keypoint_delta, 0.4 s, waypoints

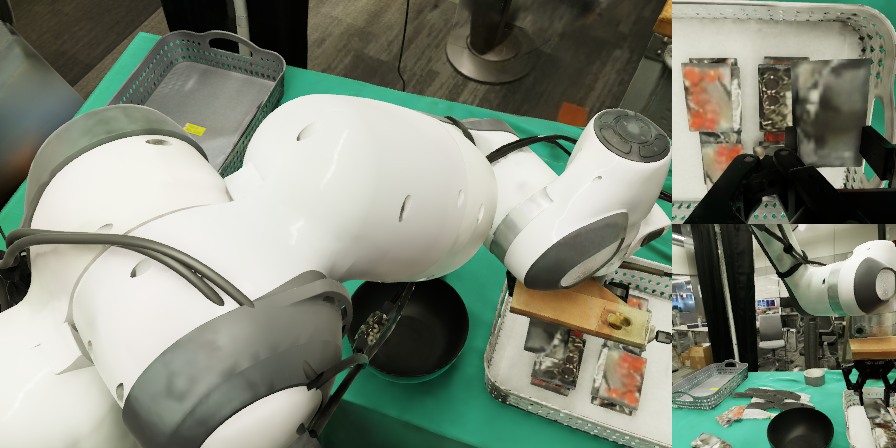R 276 818 409, 6 100 -2, -94 6 35, 47. Camera 961, 0 83 56, 100 0 0

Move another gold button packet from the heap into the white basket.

R549569504485501502514500494
